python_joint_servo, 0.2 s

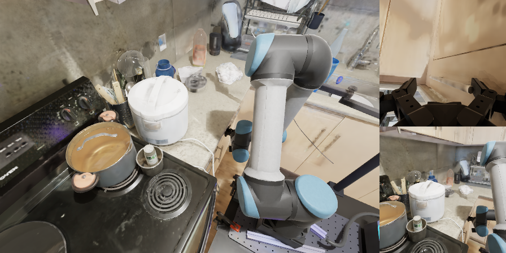R joints -245 -46 132 -66 -266 -6, 326 -428 64, 33 -88 -33, 91 39 -12, 85. Camera 222 343 885, 32 -58 -75, -88 -48 0
arm.servo_j([-4.281, -0.805, 2.295, -1.155, -4.644, -0.105])
arm.gripper.move(0.085)

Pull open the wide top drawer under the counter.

arm.servo_j([-4.324, -0.843, 2.311, -1.087, -4.667, -0.165])
